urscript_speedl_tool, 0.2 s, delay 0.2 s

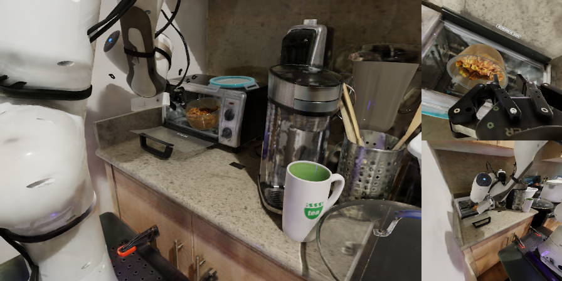R -119 268 945, 43 69 59, -90 25 36, 40. Camera 407, 0 40 92, 100 0 0

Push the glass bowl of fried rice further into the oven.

speedl(in_tool([-0.009, -0.061, 0.111, 0.02, -0.03, 0.48]), a=5)
rq_move(139)
